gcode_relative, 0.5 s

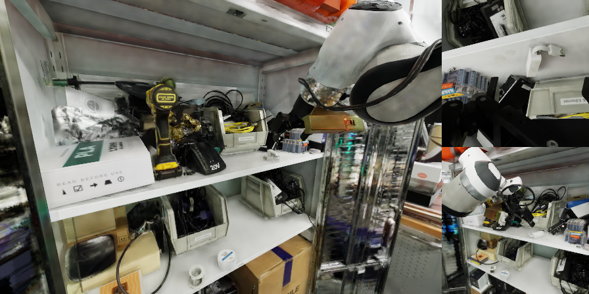R 650 -47 400, 63 -22 -74, 32 95 -1, 88. Camera 265 396 490, 86 -46 -21, -47 -88 1

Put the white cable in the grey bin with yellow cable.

G91 G1 X1.3 Y0.9 Z0.5 A0.1 B-0.5 C-0.1 S87.8
